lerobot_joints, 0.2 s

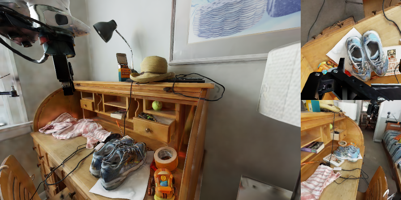R joints -10 -21 -13 -131 -5 114 -3, 420 -191 391, 6 -1 -100, 32 95 1, 87. Camera 316 -596 438, 77 60 -19, 62 -79 1
{"j1.pos": -9.9, "j2.pos": -21.2, "j3.pos": -13.5, "j4.pos": -131.1, "j5.pos": -5.0, "j6.pos": 114.3, "j7.pos": -3.0, "grip.pos": 99}

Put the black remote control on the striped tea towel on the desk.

{"j1.pos": -9.6, "j2.pos": -16.1, "j3.pos": -12.9, "j4.pos": -128.5, "j5.pos": -4.3, "j6.pos": 119.9, "j7.pos": 0.8, "grip.pos": 99}
